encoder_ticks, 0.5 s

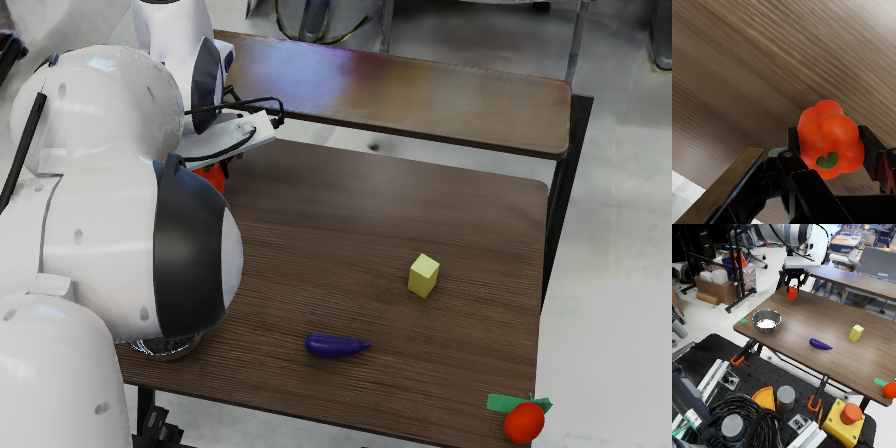R joints 16 55 -1 -78 0 133 -25, 702 198 73, 0 0 -100, -66 75 0, 46. Camera 87 -146 975, 54 13 -83, 24 -97 0
2233,2669,2040,1159,2048,3566,1759,46

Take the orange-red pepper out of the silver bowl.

2232,2710,2040,1191,2049,3577,1762,6
